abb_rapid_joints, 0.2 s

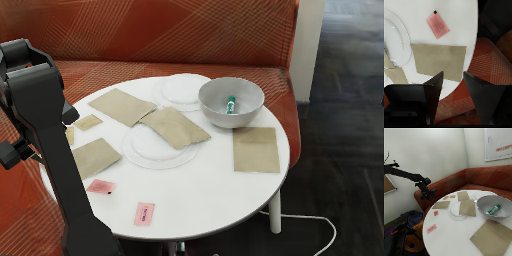R joints 34 130 94 -53 16 170, 381 200 61, 16 -22 -96, -67 69 -27, 40. Camera -437 -162 790, 79 5 -62, 6 -100 0
MoveAbsJ [34.0,129.8,94.1,-53.3,15.9,170.1], vmax, fine, tool0;
g_MoveTo 40.4;

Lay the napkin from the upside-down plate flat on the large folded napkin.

MoveAbsJ [31.5,130.3,95.0,-53.2,14.7,163.4], vmax, fine, tool0;
g_MoveTo 40.1;
